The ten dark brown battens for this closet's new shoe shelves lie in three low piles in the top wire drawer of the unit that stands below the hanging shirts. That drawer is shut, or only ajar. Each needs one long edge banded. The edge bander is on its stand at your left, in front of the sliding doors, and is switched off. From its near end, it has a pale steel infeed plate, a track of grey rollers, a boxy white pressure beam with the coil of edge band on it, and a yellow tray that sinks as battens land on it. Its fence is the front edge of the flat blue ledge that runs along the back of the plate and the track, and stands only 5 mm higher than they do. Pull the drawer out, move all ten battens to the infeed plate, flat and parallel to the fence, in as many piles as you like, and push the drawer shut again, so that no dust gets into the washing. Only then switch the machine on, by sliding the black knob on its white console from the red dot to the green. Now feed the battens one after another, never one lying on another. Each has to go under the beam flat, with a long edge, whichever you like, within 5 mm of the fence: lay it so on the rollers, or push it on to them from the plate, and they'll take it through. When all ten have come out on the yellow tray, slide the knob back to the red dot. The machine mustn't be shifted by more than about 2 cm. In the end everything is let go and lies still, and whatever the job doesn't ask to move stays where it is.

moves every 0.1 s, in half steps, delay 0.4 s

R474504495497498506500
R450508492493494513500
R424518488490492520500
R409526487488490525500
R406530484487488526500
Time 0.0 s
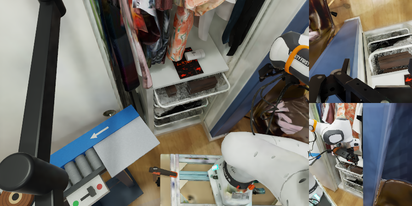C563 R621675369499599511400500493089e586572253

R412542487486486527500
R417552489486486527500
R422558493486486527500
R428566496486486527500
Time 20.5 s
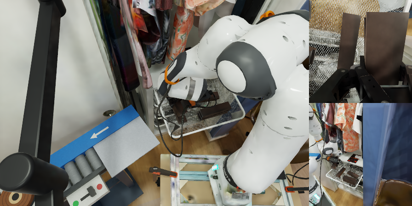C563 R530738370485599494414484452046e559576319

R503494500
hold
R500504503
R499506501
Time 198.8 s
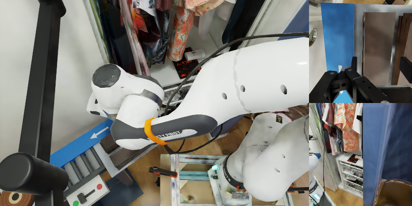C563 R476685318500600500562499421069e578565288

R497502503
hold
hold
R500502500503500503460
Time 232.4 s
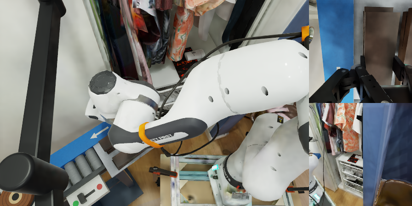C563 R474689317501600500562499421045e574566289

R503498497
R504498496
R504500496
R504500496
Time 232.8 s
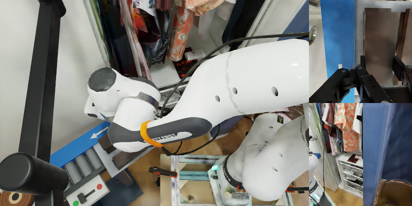C563 R474686317501600501561500421045e576565289

R504502496
hold
hold
hold
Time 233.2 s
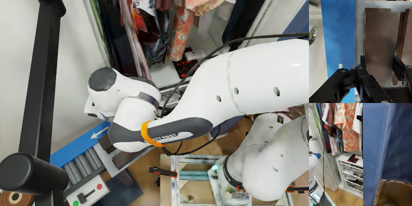C563 R474686317501600501561500421045e576565288

hold
hold
hold
hold
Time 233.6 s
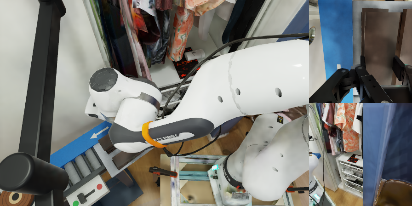C563 R474686316501600500561500421045e577565288

hold
hold
hold
hold
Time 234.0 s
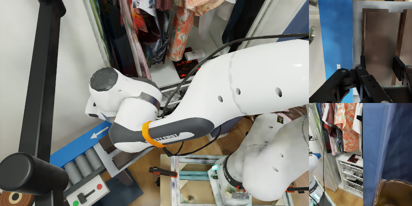C563 R475686317501600500562500421045e577565288

R475500488
R456500473
R433500460
R413502450
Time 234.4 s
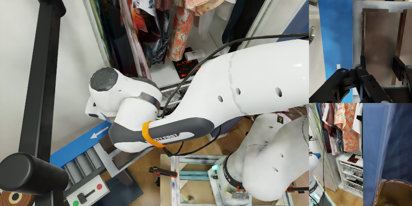C563 R475686317501600500562500421045e577565288

R404506447
R399510448500506497490
R397512449500508497490
R402512453501508496490
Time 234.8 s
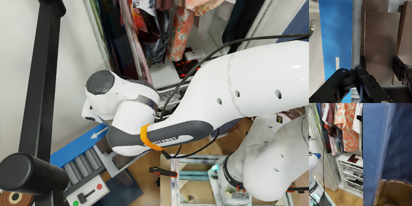C563 R471685313499600500563500423045e575565288

R403510454503508494490
R405508453503506494490
R408508456504506493490
R406508454504506493490
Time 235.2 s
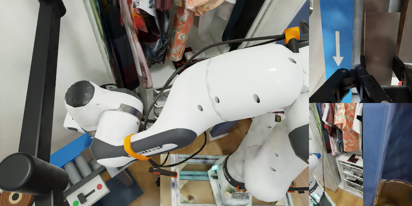C563 R457685303497600499563501422045e566567290

R405508453504506493490
R406508454504506493490
R411520458504508493490
R416532461504508493490
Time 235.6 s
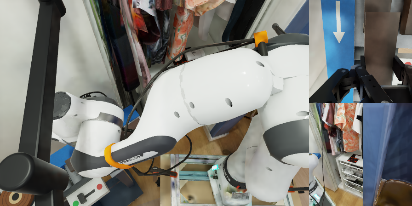C563 R447685296497600499563501422045e558570291

R434552474504508493490
R451564485503506494490
R466560496503506494490
R475554501504506496490
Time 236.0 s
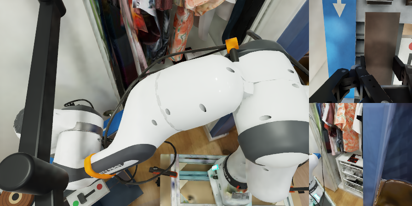C563 R434686288497600499563501422045e547574291

R476544502504506498490
R476538502504506501490
R479534502504506501490
R480524504504506501490
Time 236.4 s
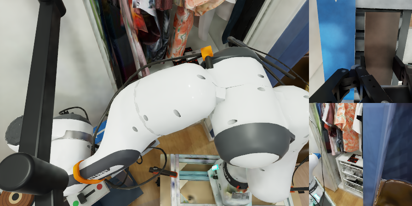C563 R431694286500600498562498422045e540578292

R480522506504506501490
R479522508504506501490
R476524511504506501490
R477526514504506501490
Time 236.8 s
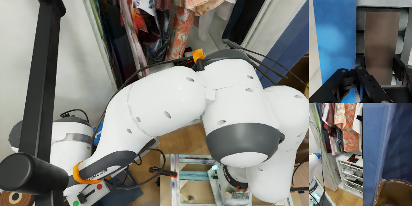C563 R430698286500600498562498422045e538580292

R477524514504506501490
R478520512504506501490
R479514511503506500490
R481510509503506500490
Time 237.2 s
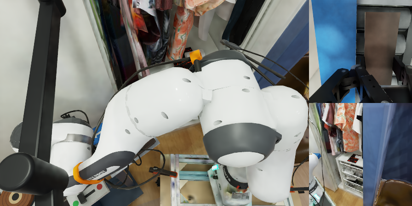C563 R429699286500600498562499422045e537581292

R482510508503506500490
R482510508503504500490
R486510506
R490508502
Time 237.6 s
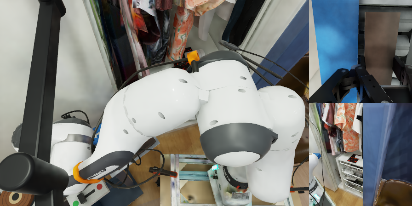C563 R429701286500600498562499422045e536582293

R496504499
hold
R501496499
R503496500
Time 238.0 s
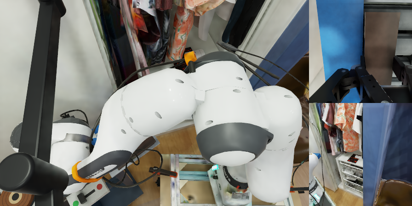C563 R427702288500600500561500421045e535582293

R506496500
R506498500
R506498500
R506498500
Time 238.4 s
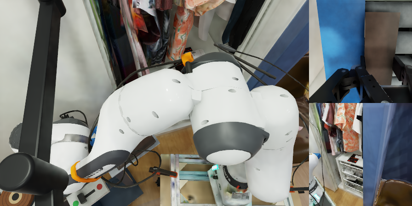C563 R426702287499600500560500420045e534583294

R506498500
R504498501
R504496501
R503496500
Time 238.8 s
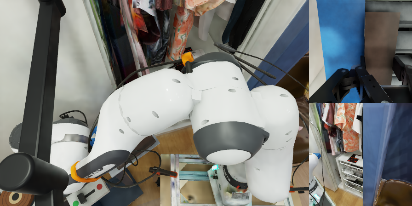C563 R426702287499600499561500420045e534583294

R503496500
R503496500
hold
R503498500500500500523
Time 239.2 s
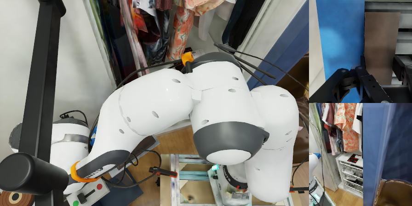C563 R426702287500600500561500420045e534583294

R503500500500500500523
R503500500500500500523
R503502500500500500516
R503504500501500499507
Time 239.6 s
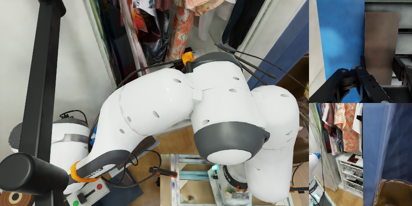C563 R426702287500600500561500420045e534583294

R503504500
R501504499
hold
hold
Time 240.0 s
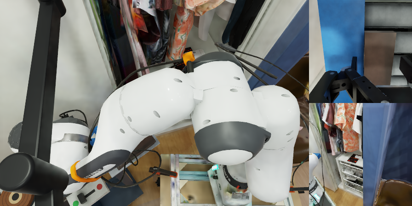C563 R426701287500600500561500420068e534583294

hold
hold
hold
hold
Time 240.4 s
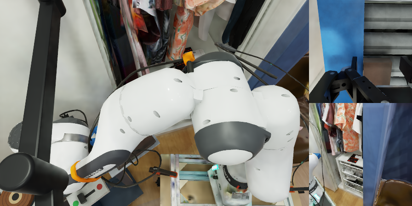C563 R427701287500600500561500421068e534583293

hold
R500480500
R501458499
R520442510
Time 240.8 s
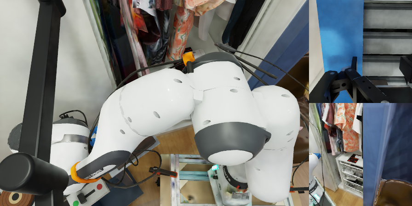C563 R427701287500600500561500421068e534583293

R536430520
R561436531
R585450538
R598462538
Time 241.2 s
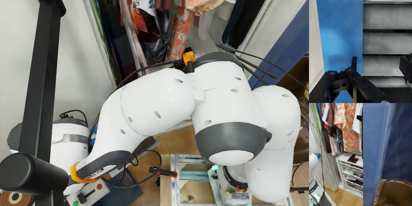C563 R427700287501600501561500420068e535582293

R607478531496498502500
R610486525494496503500
R608492518495496506500
R607496517495496506500
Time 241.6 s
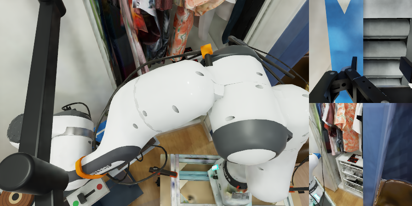C563 R435692293501600503559501419068e543577293

R607498517496496507500
R604500517495496509500
R603500518495496509500
R603498518495496509500
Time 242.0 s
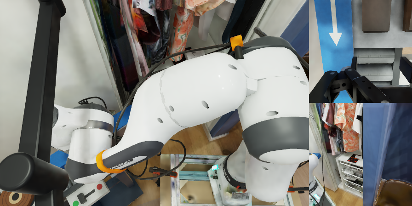C563 R450691296503600502559500419068e554571291

R601498520495496509500
R571496514496496510500
R561494513496496510500
R554496512498496509500
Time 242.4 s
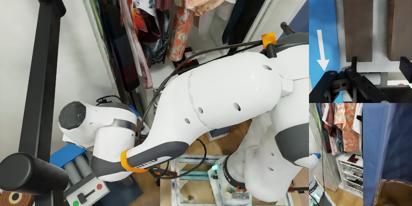C563 R465692299504600502558499419068e565567289

R551496512498496509500
R540496510496496510500
R534496510496496510500
R529496507495496509500
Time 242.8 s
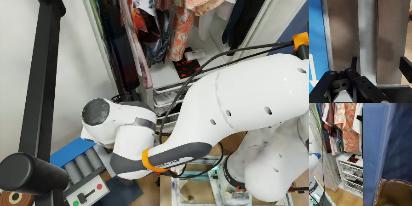C563 R475693301504600502559499419068e574565287

R524496509496496507500
R520496508496496507500
R517496508496496507500
R517496508495496509500
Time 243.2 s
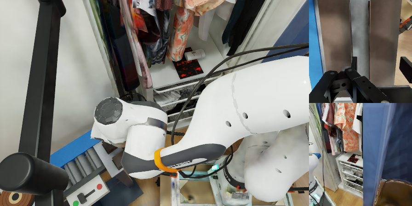C563 R481693302504600502559499419068e579565285

R517496508496496510500
R513496507496496510500
R507496504498496509500
R502496504496496507500
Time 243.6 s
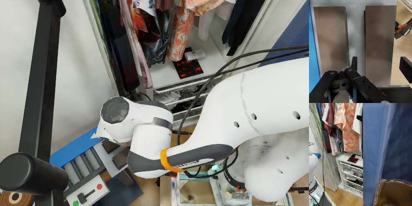C563 R485693302504600502559499419068e583565285

R497496503496496507500
R494496503496496507500
R494496503496496507500
R496496504496496507500
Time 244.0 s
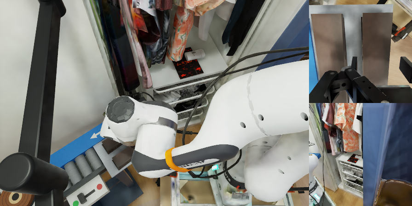C563 R487693303503600502559500419068e585565284

R499498504
hold
hold
hold
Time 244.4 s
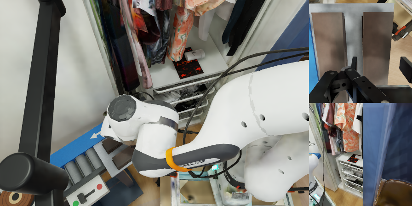C563 R487693303502600501560500420068e585565284

hold
hold
hold
hold
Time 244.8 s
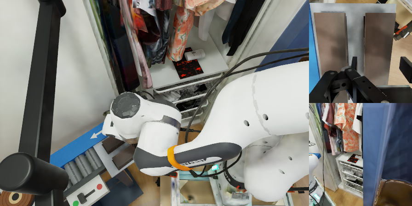C563 R487693303500600500560500420068e587565283

hold
hold
R500518497
R500538497
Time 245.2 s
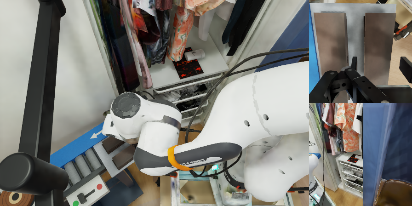C563 R487693303500600500561500420068e587565283

R500536497
R500530497
R497518497
R496508499
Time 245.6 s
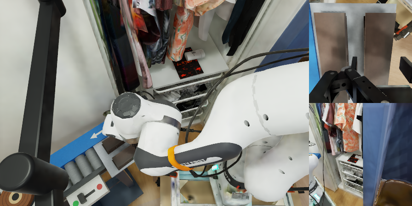C563 R487693303499600500561500420068e586565284

R496504499
R496504499
R496504499501502499460
R496504499501502499460
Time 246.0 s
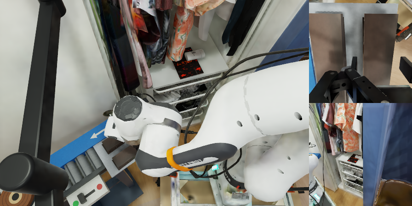C563 R487697303499600500561500420068e584565284

R496502499501502499460
R494500500501502499460
R494498500501502499460
R494498500501502499460
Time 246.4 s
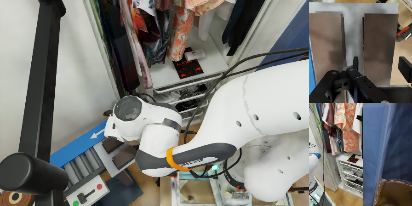C563 R487697303500600499561500420055e584565284

R497498500501500499460
hold
hold
hold
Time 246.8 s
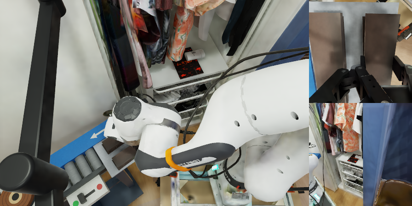C563 R487698303500600499560500420045e583565285

hold
R504498501
hold
hold
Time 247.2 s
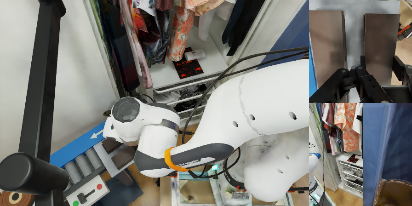C563 R486698303500600500560500420045e583565285

hold
R504480501
R503462500
R501444501
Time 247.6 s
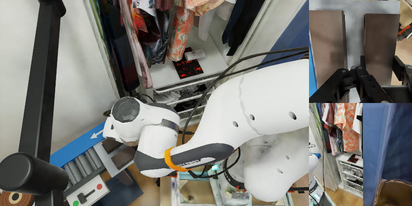C563 R486698303500600500560500420045e583565285

R501432501
R501444501
R503462500
R504480498
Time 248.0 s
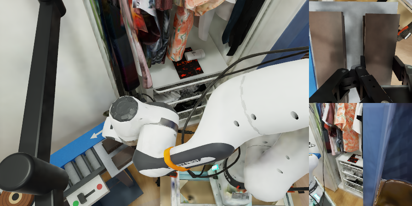C563 R487696303501600500560499420045e584565284

R506492497
R503496497
R503496497
R503496497
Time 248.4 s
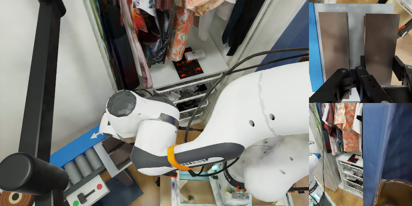C563 R486689303501600501560500420045e588565283

R503498497
R504498496
R504502496
R504502496
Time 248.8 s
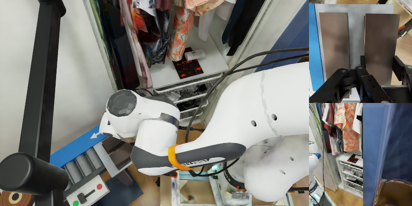C563 R486688304501600501560500420045e589565283

R503502497
hold
hold
hold
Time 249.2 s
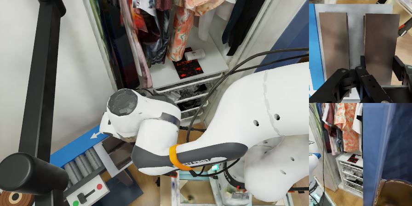C563 R486688303500600500560500420045e589565283

hold
hold
hold
hold
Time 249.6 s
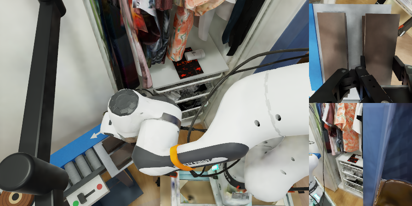C563 R487688303501600500560500420045e590565283

hold
R474500495
R451500488
R423500481
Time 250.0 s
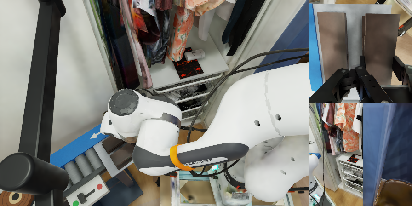C563 R487688303501600500560500420045e590565283

R398504474
R387508472
R383514471
R380516471
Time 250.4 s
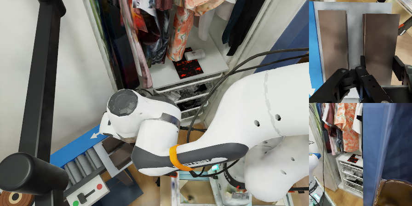C563 R484687302500600500561500421045e587565283

R381516475
R383514477503504497490
R383512477504504496490
R386512476504504496490
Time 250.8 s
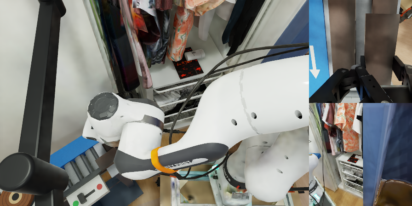C563 R473686298499600499562500422045e579565285

R387512475504504496490
R389512473503504494490
R390512475503504494490
R390514475503504494490
